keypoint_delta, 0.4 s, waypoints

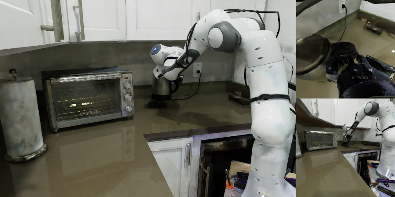R 193 281 1346, 45 65 61, 81 -2 -58, 20. Camera 457, 0 27 96, 100 0 0

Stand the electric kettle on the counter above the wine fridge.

R651497431518499488484501510
